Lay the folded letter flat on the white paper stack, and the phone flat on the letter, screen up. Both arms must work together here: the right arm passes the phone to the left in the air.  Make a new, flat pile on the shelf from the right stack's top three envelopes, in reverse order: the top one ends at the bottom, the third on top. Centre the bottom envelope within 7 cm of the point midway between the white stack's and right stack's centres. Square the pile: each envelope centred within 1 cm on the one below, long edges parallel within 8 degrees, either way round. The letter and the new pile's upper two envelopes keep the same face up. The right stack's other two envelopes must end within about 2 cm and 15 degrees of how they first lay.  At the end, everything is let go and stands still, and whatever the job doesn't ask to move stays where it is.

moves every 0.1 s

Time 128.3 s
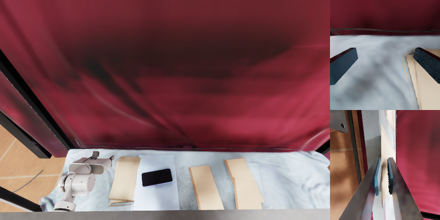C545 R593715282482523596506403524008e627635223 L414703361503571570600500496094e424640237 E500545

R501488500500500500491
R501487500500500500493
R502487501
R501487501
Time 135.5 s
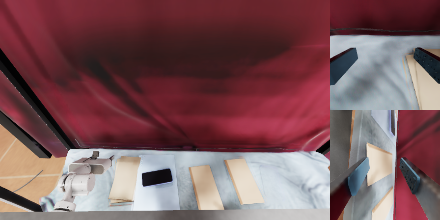C545 R554700286454537580496409540049e643629238 L414703361503571570600500496094e424640237 E500545

done
